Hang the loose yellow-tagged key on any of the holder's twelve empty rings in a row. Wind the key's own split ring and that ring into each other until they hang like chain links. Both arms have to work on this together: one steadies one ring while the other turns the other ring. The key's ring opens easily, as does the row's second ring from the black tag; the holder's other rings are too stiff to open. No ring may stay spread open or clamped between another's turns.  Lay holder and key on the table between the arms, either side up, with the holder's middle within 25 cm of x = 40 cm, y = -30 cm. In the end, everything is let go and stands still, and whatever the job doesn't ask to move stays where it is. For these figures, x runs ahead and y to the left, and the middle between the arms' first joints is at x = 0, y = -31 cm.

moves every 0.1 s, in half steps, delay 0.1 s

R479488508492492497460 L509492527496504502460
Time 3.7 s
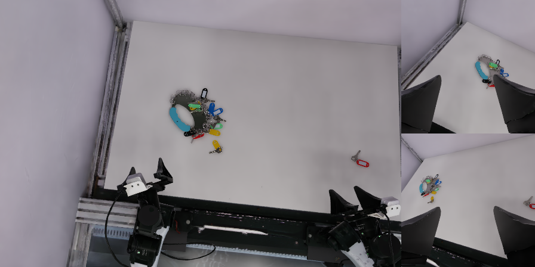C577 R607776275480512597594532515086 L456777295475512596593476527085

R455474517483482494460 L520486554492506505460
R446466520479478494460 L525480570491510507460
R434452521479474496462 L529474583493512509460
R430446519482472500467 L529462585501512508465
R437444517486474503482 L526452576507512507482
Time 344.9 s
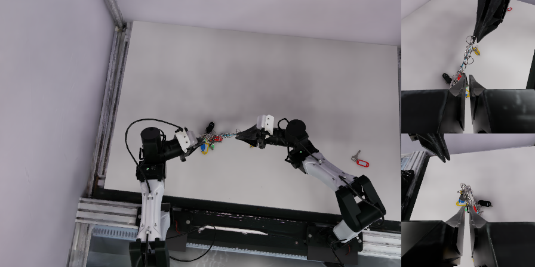C577 R528800323402510516517505598003 L501794315589523539540499408003

R469430511518494518498
R469430511518494518499
R473432509522492516499
R477432508524492516499
R481432506528492515499
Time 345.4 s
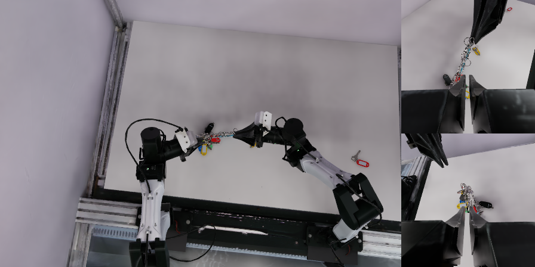C577 R526799324402510517518512598003 L501794315589523539540499408003

R483432506528492515499
R482432504530492515499
R482434504530492515499
R484434504530492515499
R488438505528492513499
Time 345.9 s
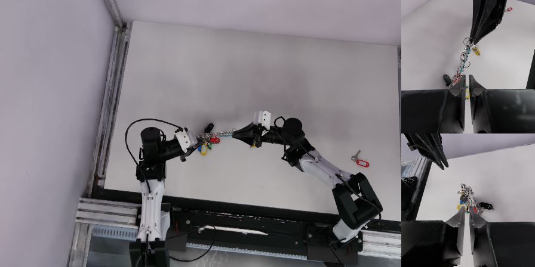C577 R524799323402509515516511598003 L501794315589523539540499408003

R495442507526494513499
R499452508523496512499
R501462508519500508499
R503472508515502507499
R501478508513502505499
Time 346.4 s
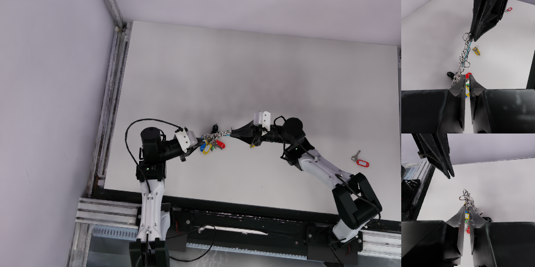C577 R523794323401503512512505599002 L501794315589523539540499408003

R503482508508502503499
R502486504506502501499
R500490504
R502490504
R502490504
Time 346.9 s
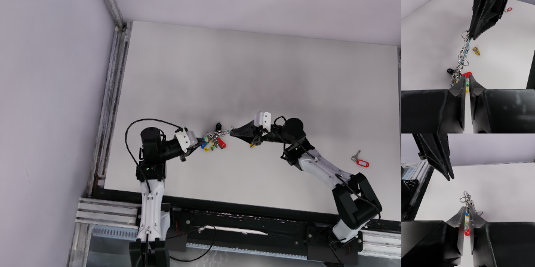C577 R523793324401502512512502599002 L501794315589523539540499408003

R502490502
R502492502
R502492502
R502492502
R502492502
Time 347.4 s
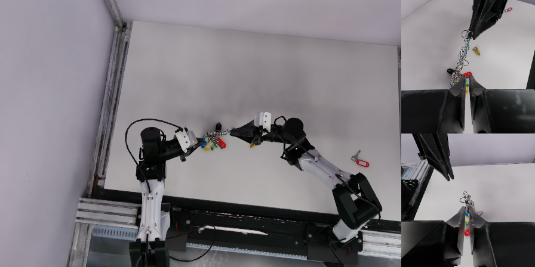C577 R523793324401502512512502599002 L501794315589523539540499408003

R502494500
R500496500
hold
hold
hold
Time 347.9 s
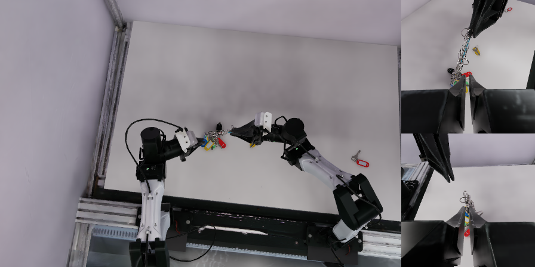C577 R523791324401502512512501599002 L501794315589523539540499408003

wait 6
R500502500498508500499
R500502498498516500499
R500502496498526500499
R501506492498534500499
R496514484498540498499
